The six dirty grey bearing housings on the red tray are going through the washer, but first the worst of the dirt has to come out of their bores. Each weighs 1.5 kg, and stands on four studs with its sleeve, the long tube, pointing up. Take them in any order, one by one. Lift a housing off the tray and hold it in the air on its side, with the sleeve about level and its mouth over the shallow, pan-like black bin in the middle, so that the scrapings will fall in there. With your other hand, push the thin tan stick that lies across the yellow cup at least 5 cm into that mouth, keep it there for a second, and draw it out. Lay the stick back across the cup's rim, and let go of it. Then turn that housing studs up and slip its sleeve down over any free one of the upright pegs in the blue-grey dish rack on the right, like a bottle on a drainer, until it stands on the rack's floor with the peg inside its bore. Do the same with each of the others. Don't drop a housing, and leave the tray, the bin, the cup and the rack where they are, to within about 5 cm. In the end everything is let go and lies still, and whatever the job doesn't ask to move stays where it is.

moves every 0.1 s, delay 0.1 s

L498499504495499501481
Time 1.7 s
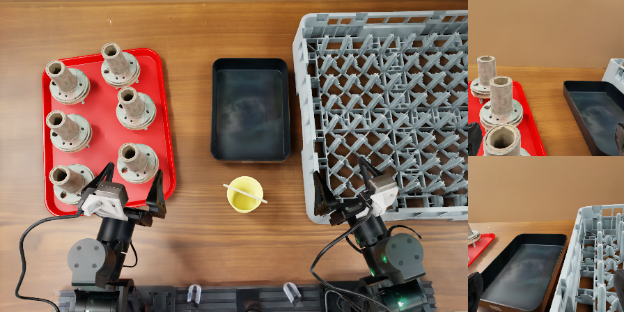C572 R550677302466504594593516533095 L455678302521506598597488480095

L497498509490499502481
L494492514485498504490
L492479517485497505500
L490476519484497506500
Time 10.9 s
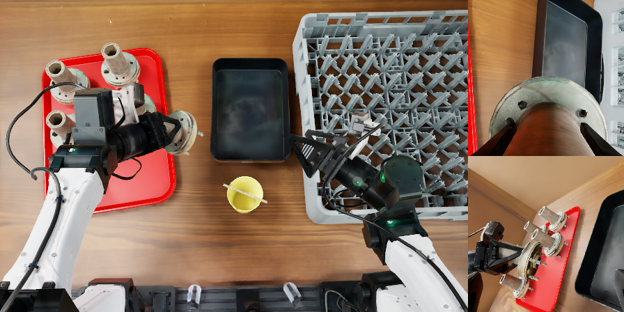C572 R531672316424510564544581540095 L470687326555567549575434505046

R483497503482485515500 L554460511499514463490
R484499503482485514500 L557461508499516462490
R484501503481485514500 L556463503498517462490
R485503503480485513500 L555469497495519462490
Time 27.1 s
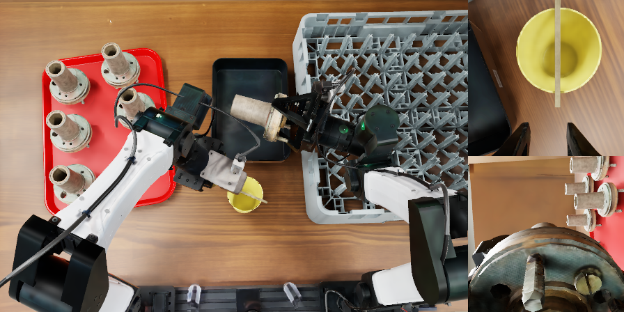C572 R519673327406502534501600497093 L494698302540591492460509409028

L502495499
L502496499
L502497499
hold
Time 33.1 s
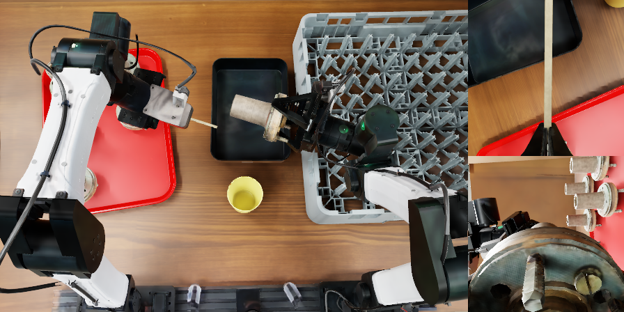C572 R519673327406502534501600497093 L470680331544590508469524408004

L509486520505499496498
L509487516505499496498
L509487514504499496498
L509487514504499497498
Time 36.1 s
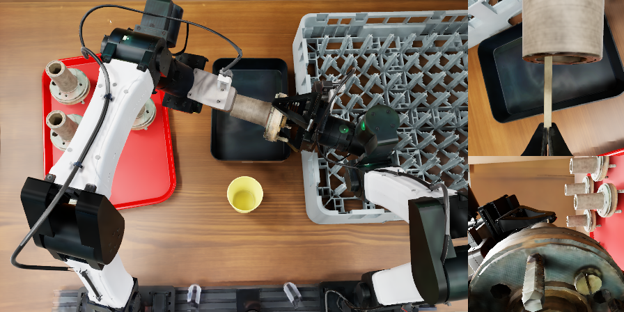C572 R519673327406502534501600497093 L491677338549586514471531409004

L501496491502498503498
L501495491502498503498
L501495491502498502498
L500495491502498502498
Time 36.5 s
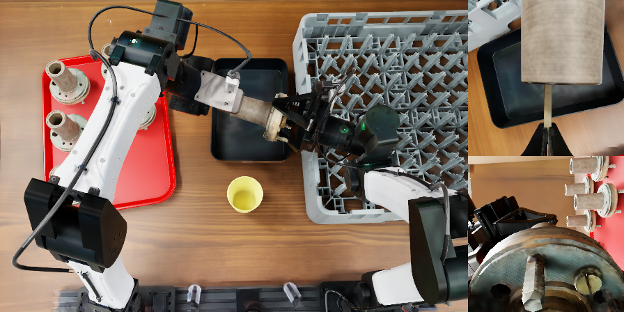C572 R519673327406502534501600497093 L494677337549586514471531409004

L497495492502498502498
L495495493501499502498
L493495494502499502498
L493495494502499502498
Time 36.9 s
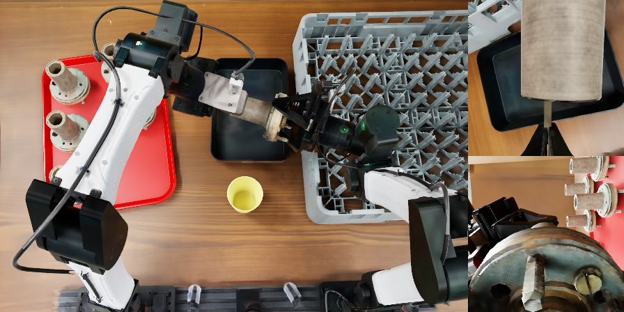C572 R519673327406502534501600497093 L495677336549586514472531409004

L493495494502499502498
L493495494502499503498
L494495495
L496498497
L498501498
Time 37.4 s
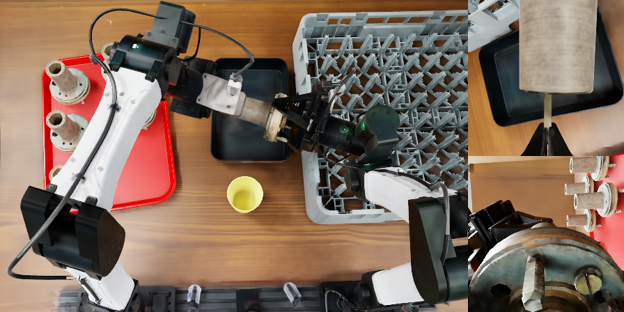C572 R519673327406502534501600497093 L494676335548587516472532410004

L499503498
L500502499
hold
hold
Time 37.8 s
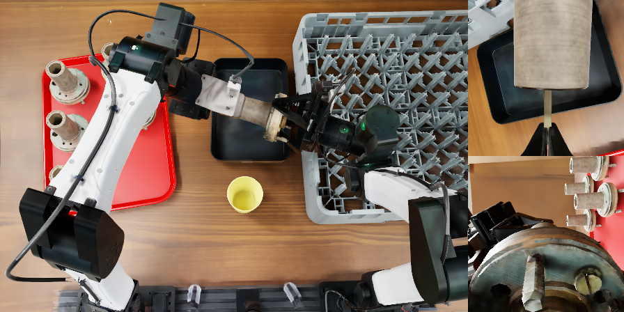C572 R519673327406502534501600497093 L493676335546587516472532409004

hold
L491499503
L482499505
L471499510
L460497516
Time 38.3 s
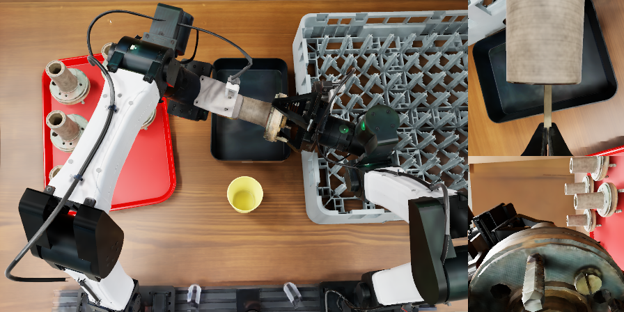C572 R519673327406502534501600497093 L491677334545588515472530409004

L460496518502501498498
L462497516502500497498
L463503511500498497498
L470509495497491496498
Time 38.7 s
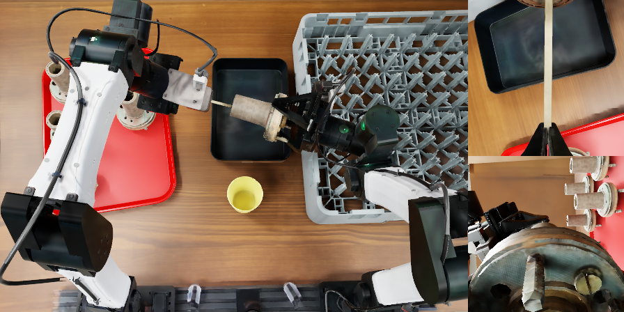C572 R519673327406502534501600497093 L477675337545588517475530408004

L478512481494485496498
L487513467492480495498
L491506465493476495498
L496507465493475496498
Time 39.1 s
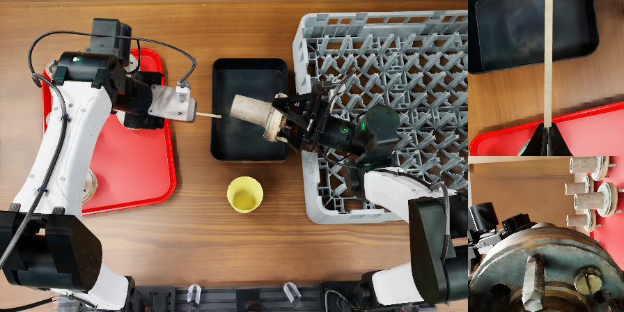C572 R519673327406502534501600497093 L471680329544588517488525404004

L501512466492474496498
L503512475493479497498
L510514475492480496498
L515515475493479496498
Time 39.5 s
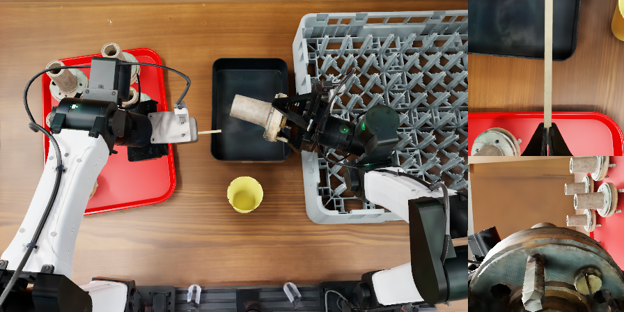C572 R519673327406502534501600497093 L471683318543588523511520403004

L513513477493481496498
L515513477493481496498
L517514478494480496498
L520517474493480496498
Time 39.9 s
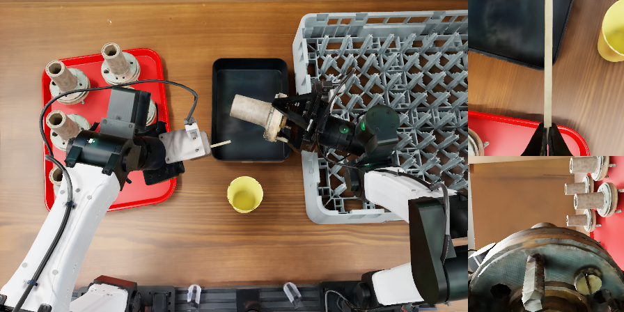C572 R519673327406502534501600497093 L477687309542587525527515405004

L520516474493479496498
L521517475493478496498
L522518475493478496498
L513513484494481498498
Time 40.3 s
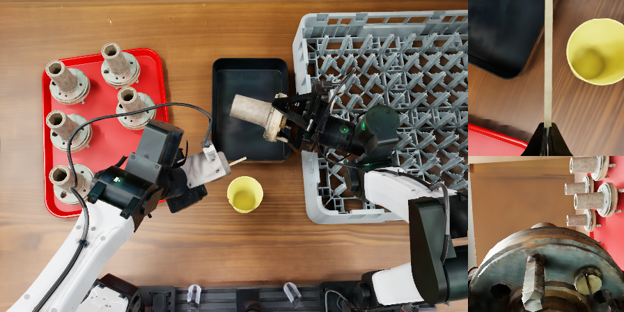C572 R519673327406502534501600497093 L486691298542586527541509409004

L510512487495481498498
L510511490497483498498
L511512488496484499498
L509510490497486499498
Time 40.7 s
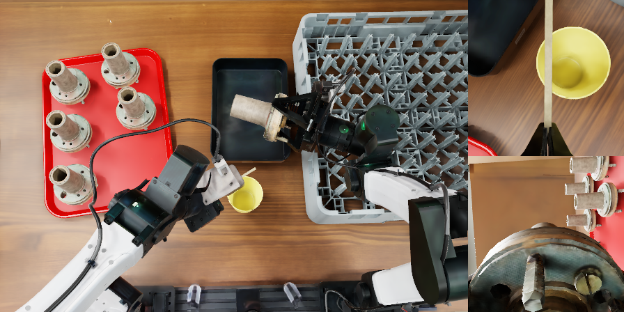C572 R519673327406502534501600497093 L492695291541587529553503415004

L507508494498487499498
L504506497499489499498
L503506499499491500498
L503505499500492500498
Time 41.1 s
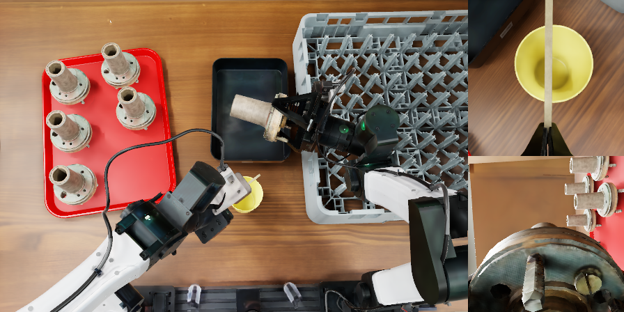C572 R519673327406502534501600497093 L495697287540587530560500420004

L503505499500493500498
L503505499500493500498
L503505499500494500498
L503504500500495500498
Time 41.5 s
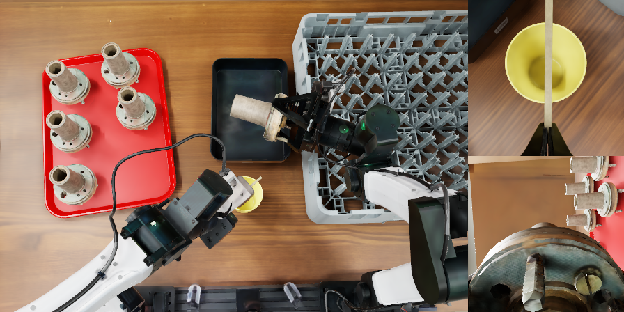C572 R519673327406502534501600497093 L497698285539587530564498423004

L501503502500496501498
L500502504501497501498
L499502504501497501498
L500502504
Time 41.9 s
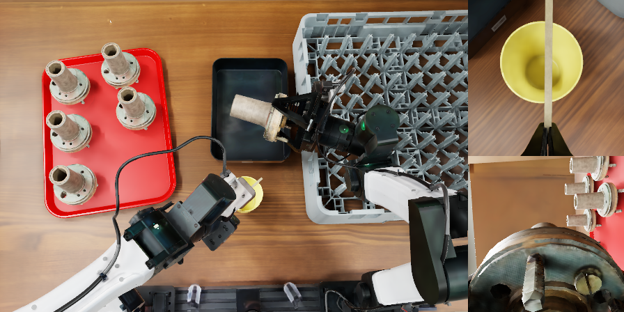C572 R519673327406502534501600497093 L497699285538587531566497425004

L500502504
L500503503
L499503502
L499503501
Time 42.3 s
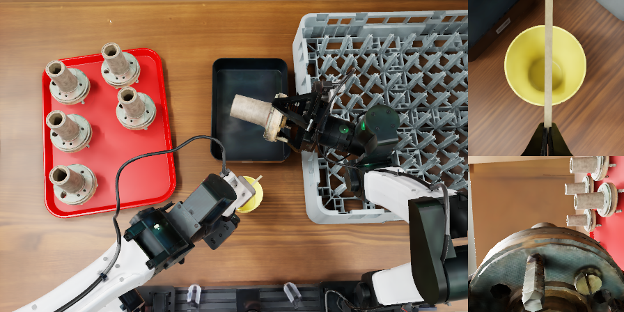C572 R519673327406502534501600497093 L498699286538587533567498426004

L499503500
hold
hold
hold
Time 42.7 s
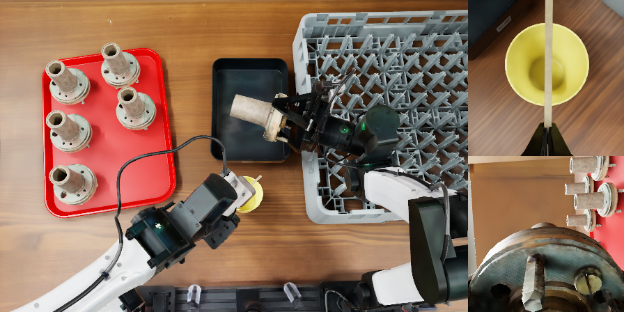C572 R519673327406502534501600497093 L497699286537587532567499426004

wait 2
L501505501499501502498
L501510502498501503498
L501511502497500503498
L500508502498501502498
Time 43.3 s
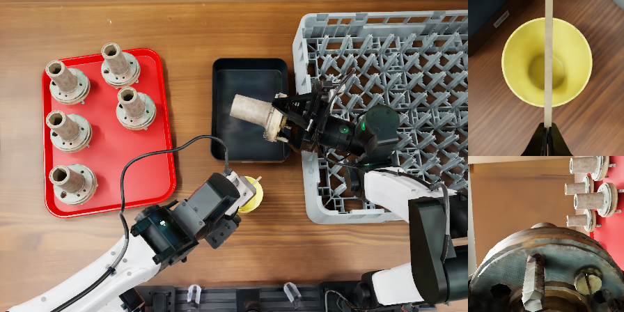C572 R519673327406502534501600497093 L497702286535588531567499426004

L500507502498501502498
L501506502498501502498
L501507501498501503498
L502505502498501502498
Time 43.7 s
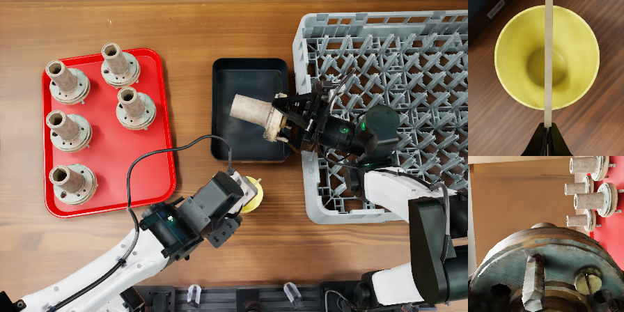C572 R519673327406502534501600497093 L497705286532591528567499426004

L503502503
L503498504
L503496503
L502496503
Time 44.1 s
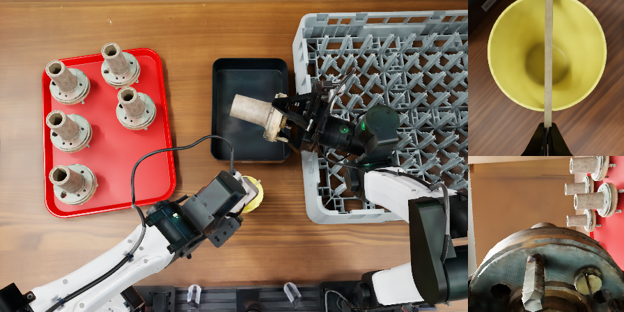C572 R519673327406502534501600497093 L497707286530592526567499426004

L502496503
L502496503
L502496503
L503496503
L503496503
L502496502
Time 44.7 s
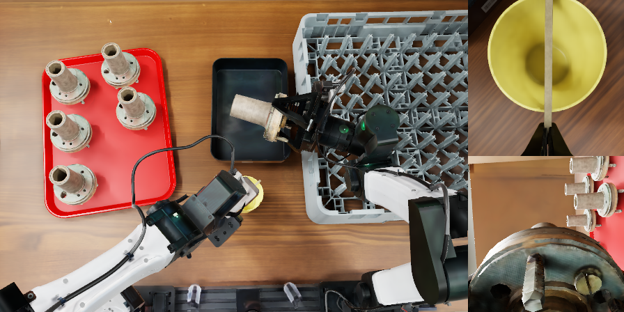C572 R519673327406502534501600497093 L497707286530592526567499425004

L501496502
L501497501
L501498501
hold
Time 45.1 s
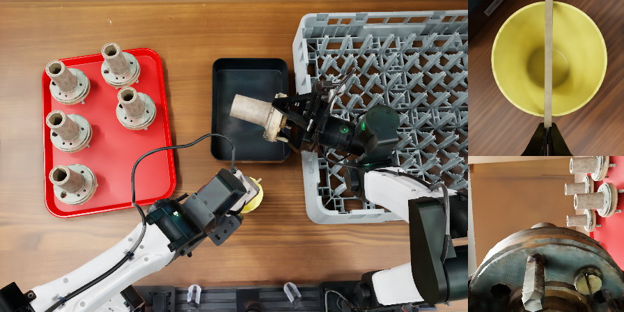C572 R519673327406502534501600497093 L498706287531591527567499426004

hold
hold
L500499500500500500520
L500499500500500500520
L500499499499500500513
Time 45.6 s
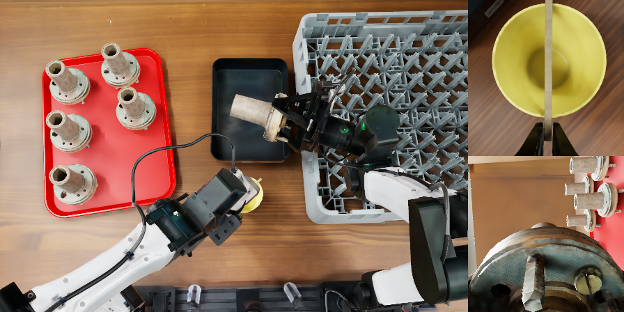C572 R519673327406502534501600497093 L498706287531591527567499426015

hold
hold
hold
L497493497
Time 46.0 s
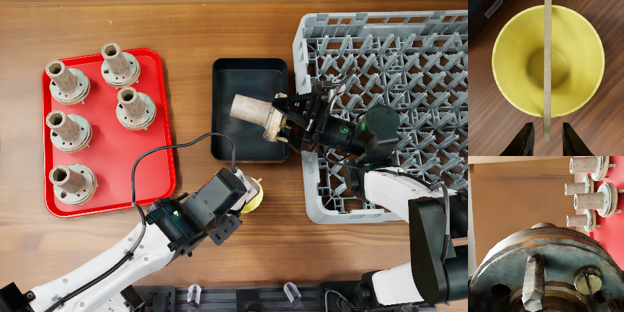C572 R519673327406502534501600497093 L498706287531591527567499425022

L494486495
R505500500502502496490 L488475503502497499540
R510500501504503492490 L483466512503493498540
R511495501507503492490 L486471514504494498533
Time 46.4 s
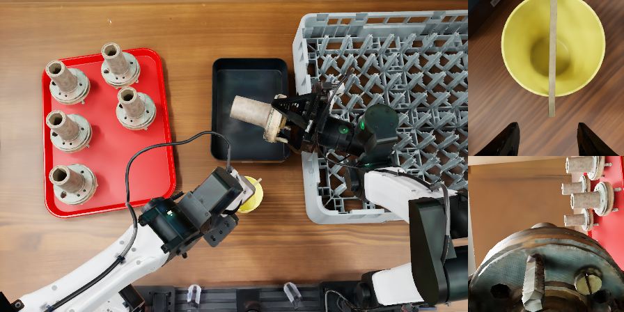C572 R519676327406506534503600492093 L494702286528593525569499427052

R515482502516503490490 L486477520504493498515
R516474501520501488490 L482482525503491499508
R515473499521499486490 L479482529502489499500
R514471499523497485490 L479483530502490499500
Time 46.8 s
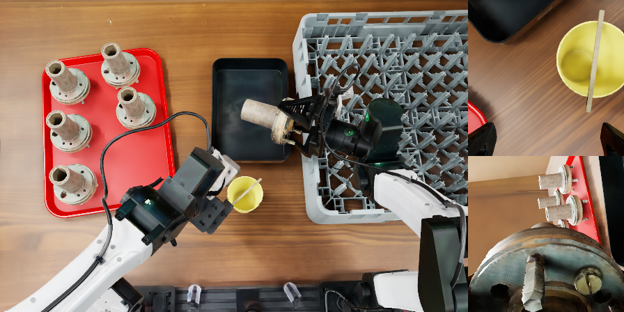C572 R525681328411519541516598488093 L488694293527591532577500436075

R513470499524495485490 L478486530501490500500
R512469498524493486490 L478489529500491500500
R511468497523491486490 L477491530500490500500
R510466496521490486490 L476493530500490500500
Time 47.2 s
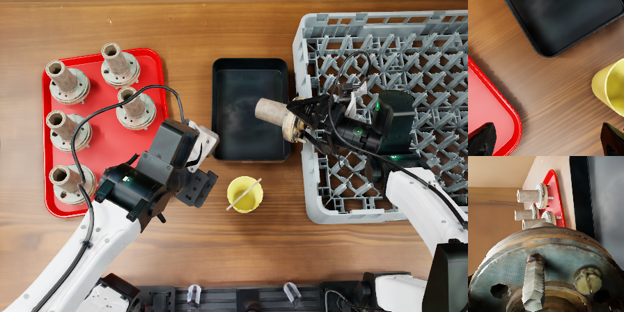C572 R532682330419534547535593493093 L480688304523590537585500448076

R508465496521489488490 L476495529500490500500
R507463496521488489490 L475497529500490500500
R506462496519487489490 L474498530501489500500
R505463496518487490490 L475499530501488500500
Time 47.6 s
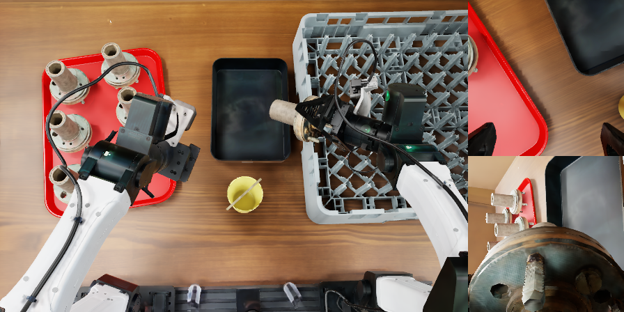C572 R538683330427549548555584498093 L471685315518590541592500460076

R505463497518486490490 L474500532501488500500
R505463497516486491490 L473500534502488500500
R505463498515486491490 L472501533502488500500
R505465499514486492490 L472502532502487500500
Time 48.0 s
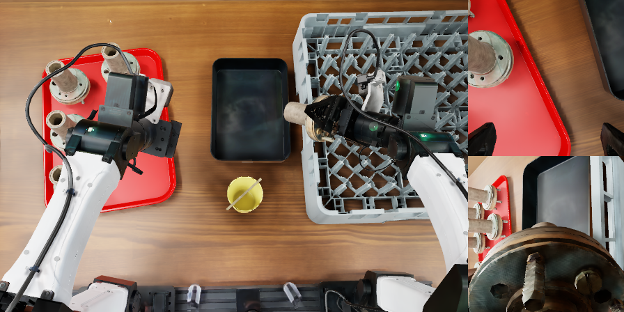C572 R545683330437561547571571503093 L461685325512589543596500473076

R506467500513486492490 L471502533501486500500
R506471500511486493490 L472503533501486499500
R509475501509486491490 L471503534502486499500
R512479502508486490490 L470503533502485500500
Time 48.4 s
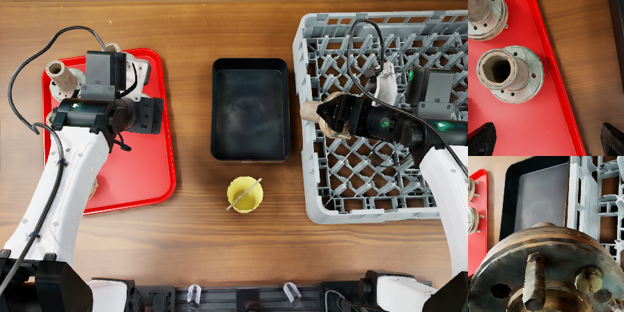C572 R552679330446570547582556511093 L452685335507589546599499486076

R509483504507487493490 L475503527501487500500
R516486505505486491490 L479503522501489500500
R522489505503486489490 L482503519501490500500
R528490506502485487490 L487502514501493501500
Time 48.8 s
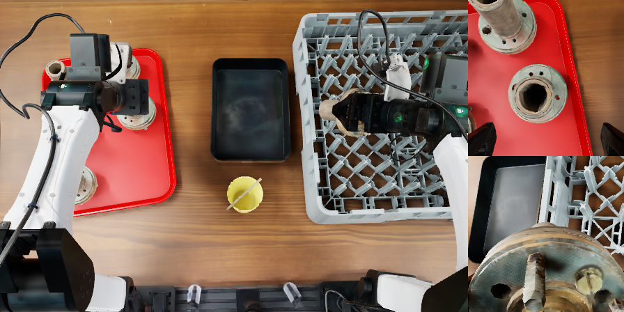C572 R560678330457579544590540517093 L445685343503588547600498497076

R532490508503484486490 L492503508500495501500
R522490507503486491490 L496503504500497501500
R521492506502485492490 L496503504500497501500
R522495504499485492490 L496504503500497501500
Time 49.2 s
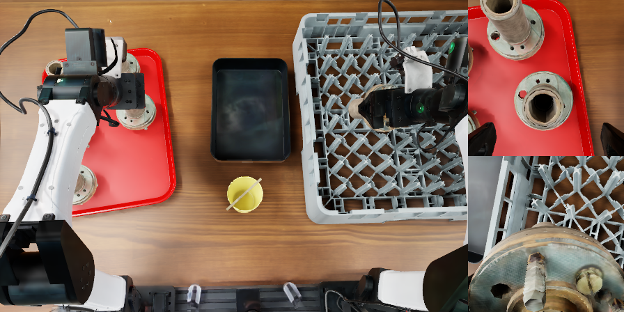C572 R574677333471587540595520525093 L443685345502588548600498500076

R519496503499486494490 L496504503500497501500
R525497504499486492490 L497503503
R529497503498486491490 L498503501
R525498502497487492490 L499501501
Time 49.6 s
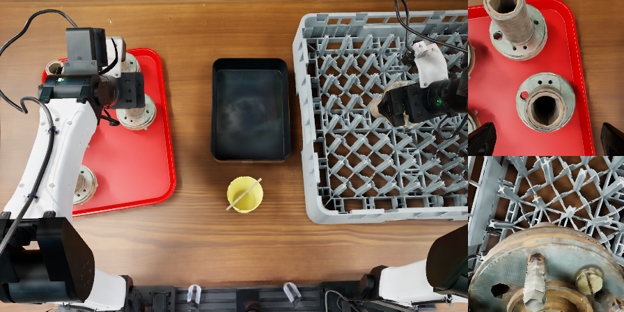C572 R584677334479592534594508534093 L443686346501588548600499502076

R529499503497487491490
R531500502495486491490
R529501501495486492490
R532502501494486491490
